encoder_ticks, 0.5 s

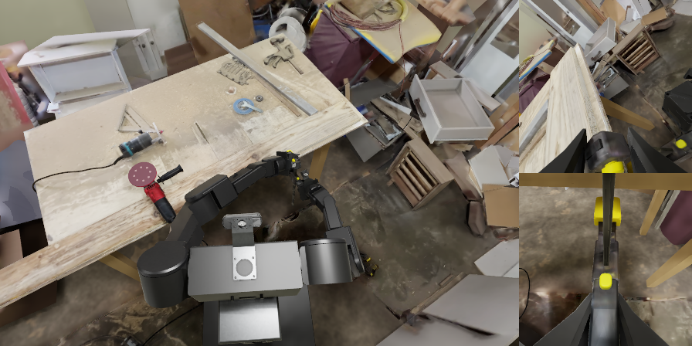R joints -11 21 9 -69 -16 26 23, 489 -247 -79, 72 35 -59, 45 -89 2, 21. L joints 51 6 -70 49 -3 -17 -2, 534 -229 66, 42 -82 -39, -74 -6 -67, 38. Camera -172 -40 1214, 49 -1 -87, -7 -100 -2
1927,2291,2149,1262,1864,2342,2307,21,2629,2117,1253,2609,2012,1852,2026,38

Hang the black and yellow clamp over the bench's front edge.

1889,2273,2153,1291,1863,2342,2308,0,2649,2122,1247,2563,2004,1843,2052,0
